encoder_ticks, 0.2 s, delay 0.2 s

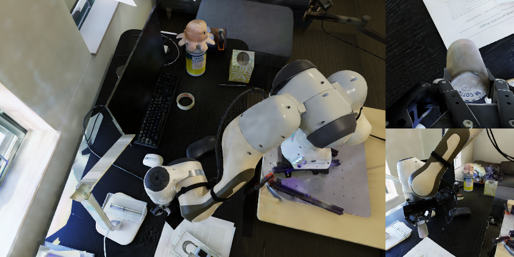R joints 47 30 -11 -111 10 140 61, 503 367 104, -2 1 -100, 50 86 0, 42. Camera 377 529 1102, 9 -45 -89, -98 -21 1
2580,2391,1920,789,2158,3636,2742,42

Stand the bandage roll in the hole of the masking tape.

2553,2260,1864,673,2130,3626,2672,2
